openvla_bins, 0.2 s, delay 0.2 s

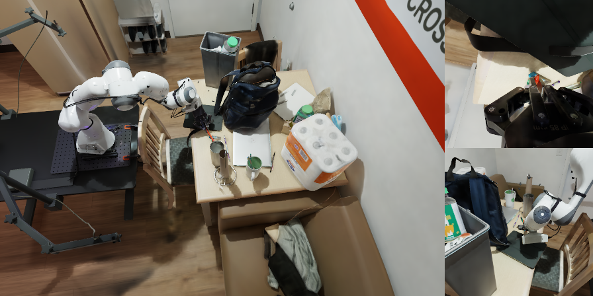R -98 -112 1705, 37 82 43, 84 -50 23, 10. Camera 1504, 1 -46 -89

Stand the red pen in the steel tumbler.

131 128 112 137 107 110 0
